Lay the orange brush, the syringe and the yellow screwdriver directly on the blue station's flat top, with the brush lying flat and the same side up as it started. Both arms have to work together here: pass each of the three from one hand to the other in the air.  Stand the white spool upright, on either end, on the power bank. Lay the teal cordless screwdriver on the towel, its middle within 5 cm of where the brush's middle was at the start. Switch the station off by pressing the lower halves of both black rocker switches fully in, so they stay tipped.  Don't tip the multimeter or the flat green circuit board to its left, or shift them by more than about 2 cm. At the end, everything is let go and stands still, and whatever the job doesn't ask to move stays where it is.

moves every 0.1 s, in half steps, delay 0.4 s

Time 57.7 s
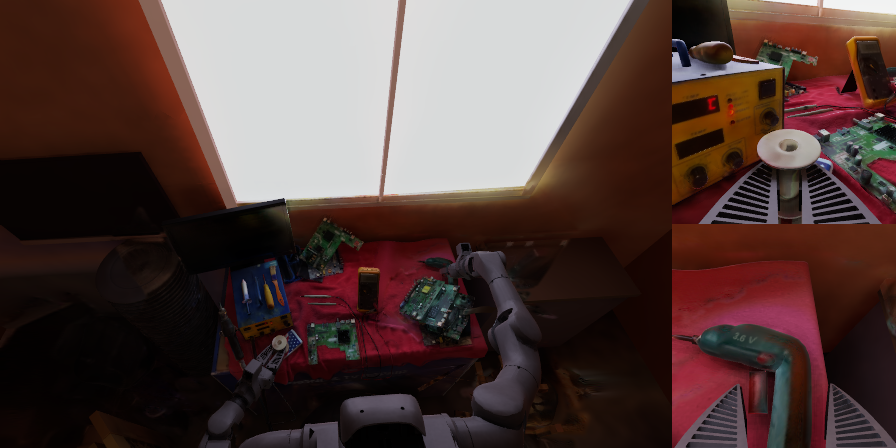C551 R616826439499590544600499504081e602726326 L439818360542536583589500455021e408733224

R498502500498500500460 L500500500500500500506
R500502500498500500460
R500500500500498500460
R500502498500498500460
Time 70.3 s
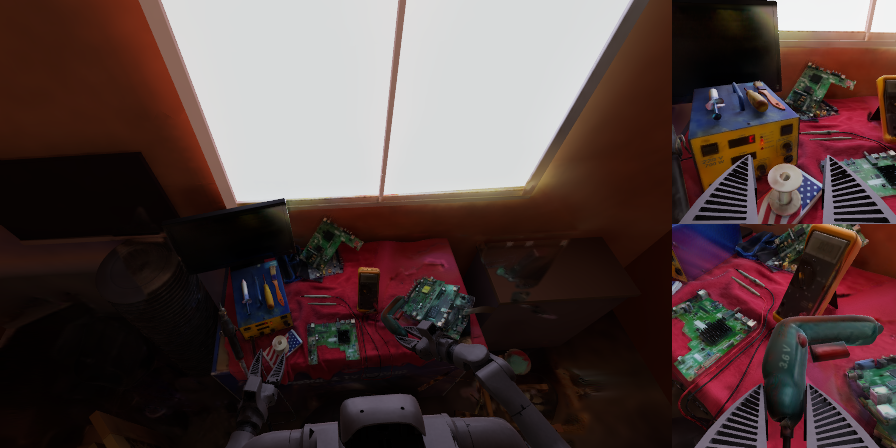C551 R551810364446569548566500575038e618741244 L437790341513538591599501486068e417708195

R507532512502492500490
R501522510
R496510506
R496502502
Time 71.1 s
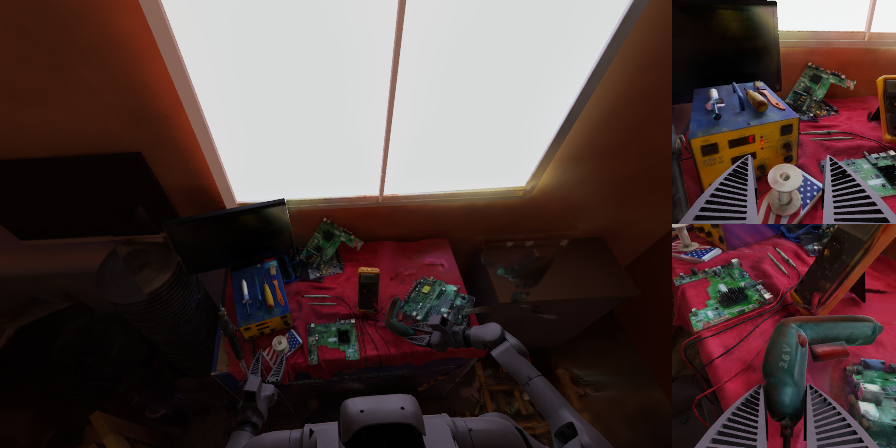C551 R559819368436570531543499590038e626738259 L437790341513538591599501486068e417708195

R496500500
hold
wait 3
R500506500
R500512500
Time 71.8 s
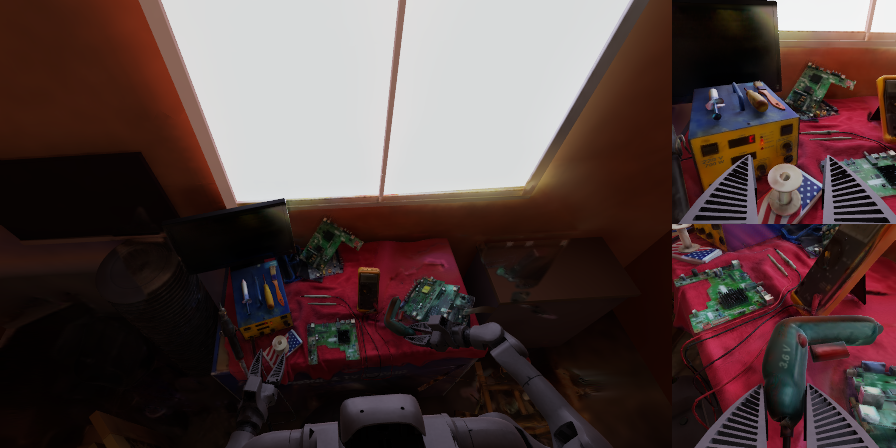C551 R559819368435570531542498591038e625738259 L437790341513538591599501486068e417708195

R500522500
R502530500
R502528502
R502524504
R500516504
R500510502
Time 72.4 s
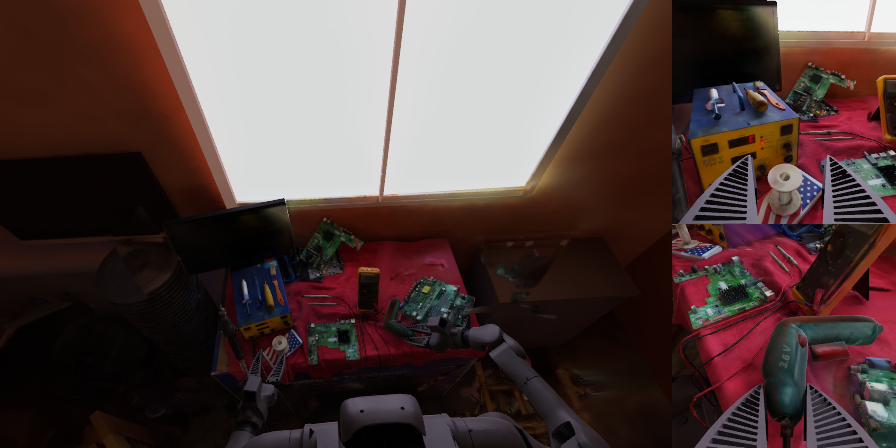C551 R558822367435569531542499591038e624739260 L437790341513538591599501486068e417708195

R502502502500500500514
R502500502500500500511
R500500500500500500510
hold
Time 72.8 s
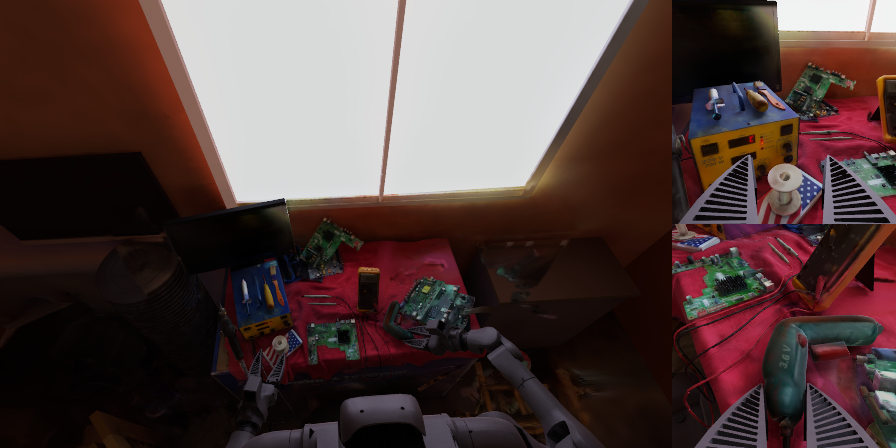C551 R558827367435569531542499591038e623741260 L437790341513538591599501486068e417708195

hold
hold
hold
R502490498
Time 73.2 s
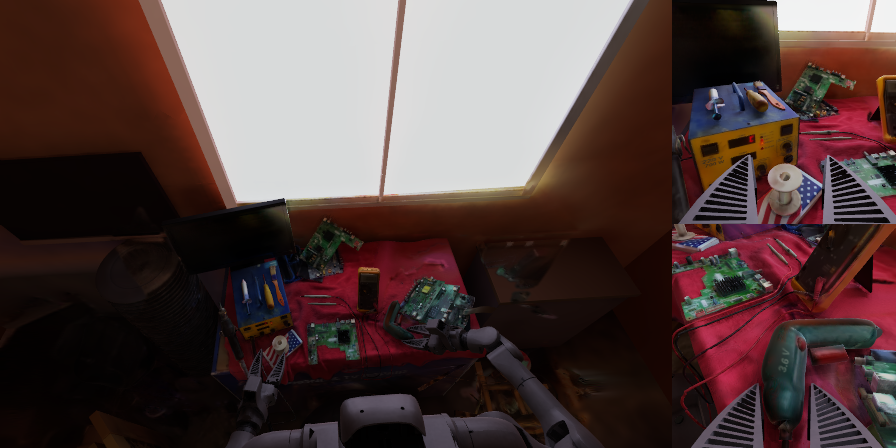C551 R558827368435569532542498591046e623741260 L437790341513538591599501486068e417708195

R504478496
R508448496
R508428492
R503418490
R495418490
R492440492498498498500
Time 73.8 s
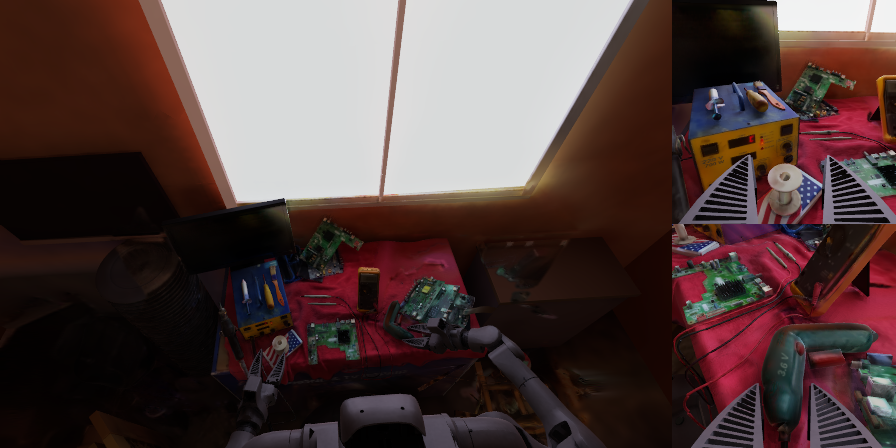C551 R559823368435569532543498590046e624739260 L437790341513538591599501486068e417708195

R492462494
R496482496
R500494498
hold
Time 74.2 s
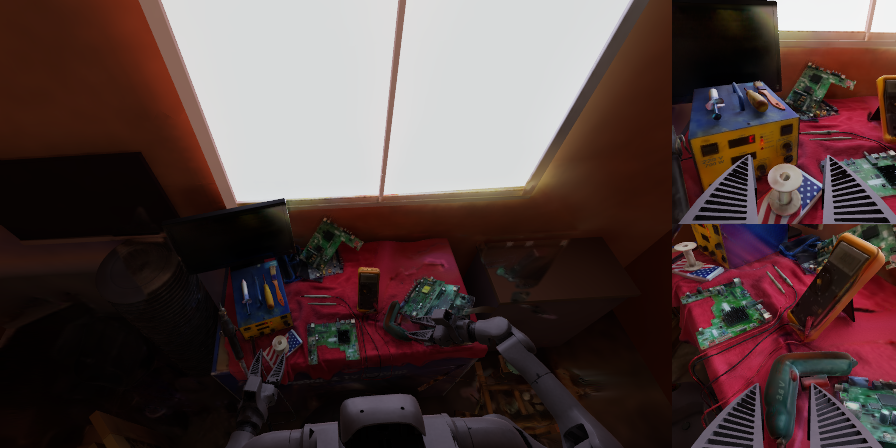C551 R559806368435569532543498590046e629734258 L437790341513538591599501486068e417708195

hold
hold
hold
hold
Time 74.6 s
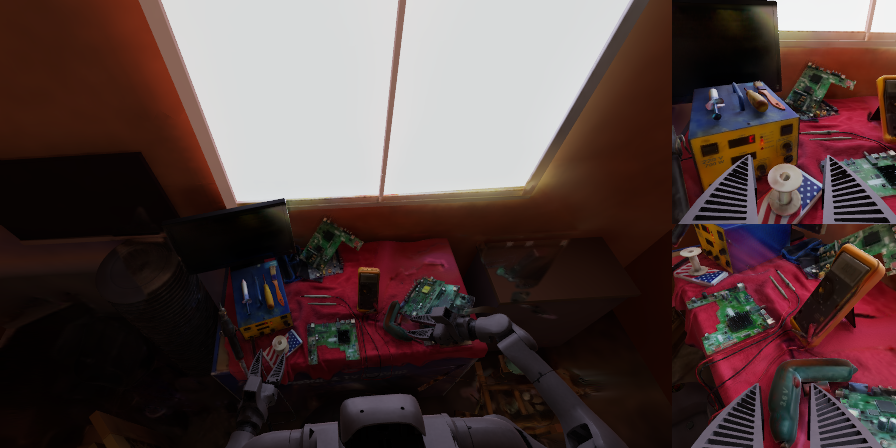C551 R558803368435570532542498591046e630732259 L437790341513538591599501486068e417708195

hold
hold
hold
hold
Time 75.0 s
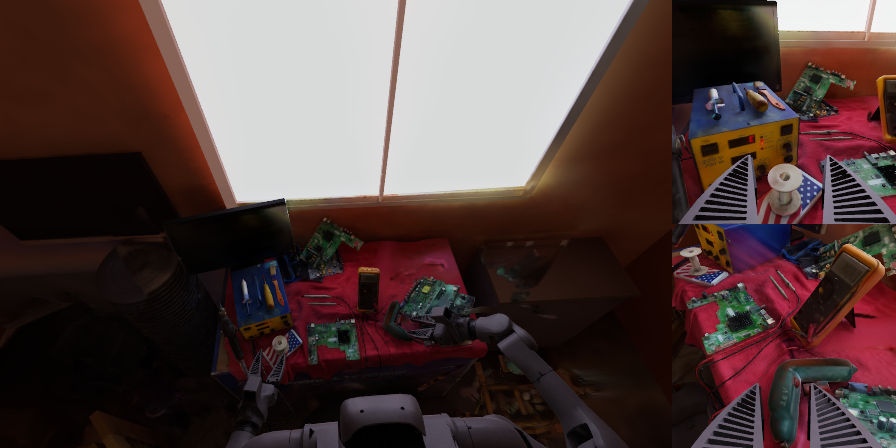C551 R558802368435570532542498591046e630732259 L437790341513538591599501486068e417708195

hold
hold
hold
hold
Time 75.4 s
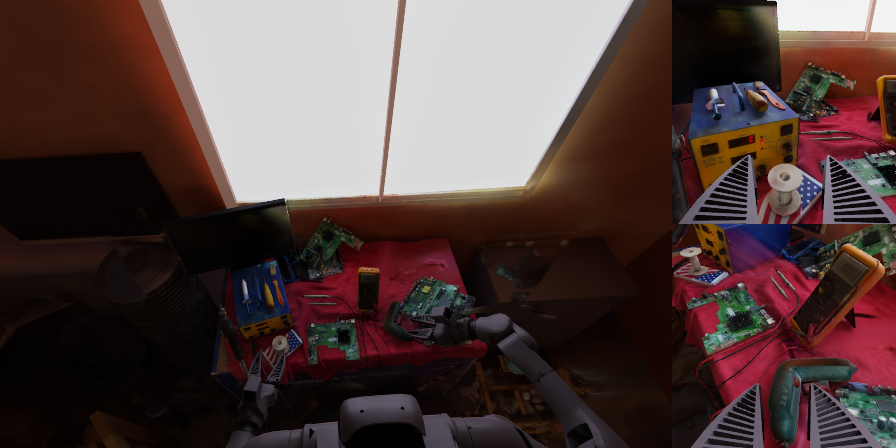C551 R558802368436570531542498591046e630732259 L437790341513538591599501486068e417708195

done
